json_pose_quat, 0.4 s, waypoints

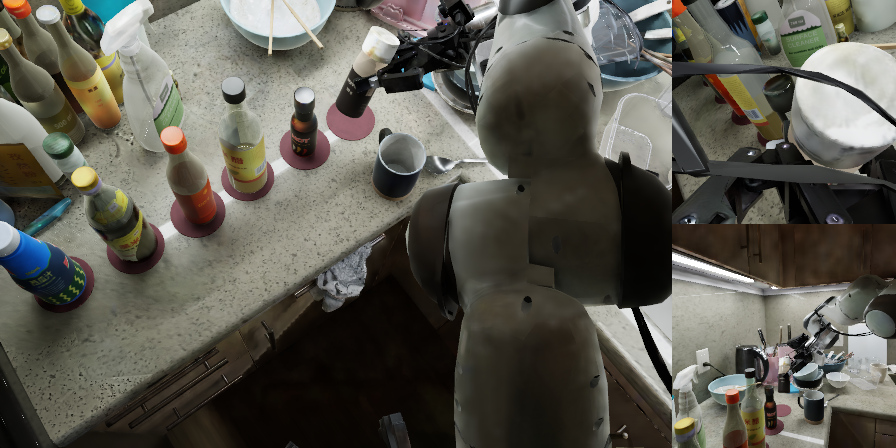R 686 90 166, -12 93 -36, 92 -4 -40, 42. Camera 156 201 853, 37 -8 -92, -4 -100 7
{"arm": {"position": [0.686, 0.090, 0.166], "rotation": [0.495, -0.667, -0.485, -0.272], "gripper": 0.042}}

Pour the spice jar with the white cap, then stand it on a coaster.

{"arm": {"position": [0.708, 0.093, 0.112], "rotation": [0.353, -0.594, -0.674, -0.261], "gripper": 0.002}}
